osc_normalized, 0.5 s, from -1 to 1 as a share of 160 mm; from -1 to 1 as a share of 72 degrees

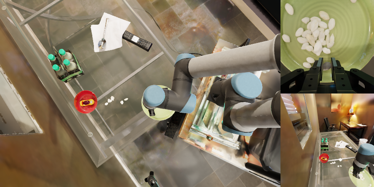R 333 221 42, 0 0 -100, -55 84 0, 14. Camera 335 338 975, 7 -15 -99, -91 -42 0

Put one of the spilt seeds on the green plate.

[0.004, -0.001, -0.027, 0.000, 0.002, -0.002, 0.48]
